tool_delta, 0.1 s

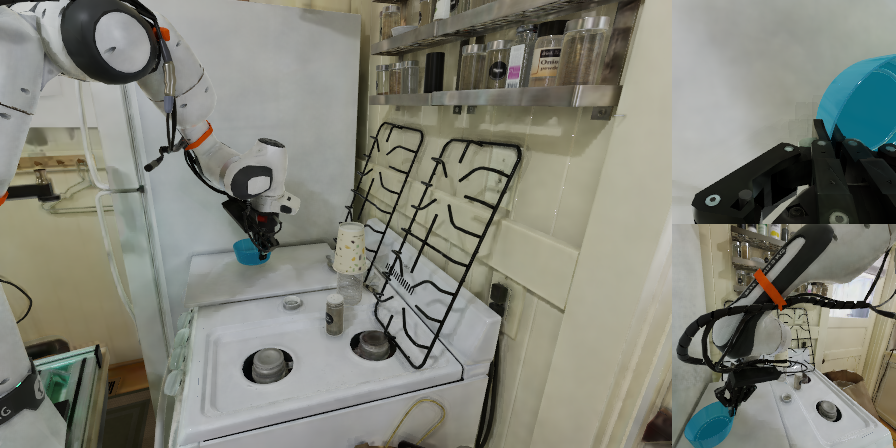R -207 432 928, -15 97 19, -62 -24 75, 3. Camera 508, 1 34 94, 100 -2 0

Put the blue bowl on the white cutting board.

R502499499500500500497
